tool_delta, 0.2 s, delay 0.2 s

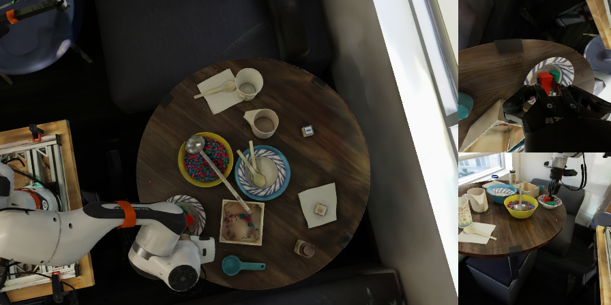R -150 1311 -51, -11 94 31, -67 -30 67, 33. Camera 1347, 0 99 14, 100 0 0

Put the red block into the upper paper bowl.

R501501500500500500513
